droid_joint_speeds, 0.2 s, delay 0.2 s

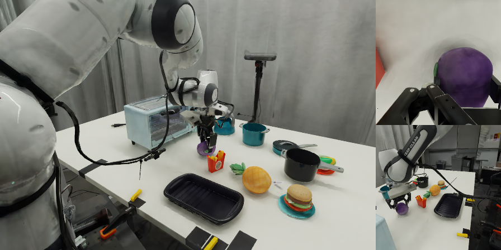R joints 10 50 13 -90 -15 139 46, 645 261 33, 0 1 -100, 26 97 0, 61. Camera 40 -375 494, 58 73 -37, 78 -63 -2

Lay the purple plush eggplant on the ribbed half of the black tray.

[-0.04, -0.51, -0.03, -0.48, 0.14, -0.01, 0.25, 0.77]
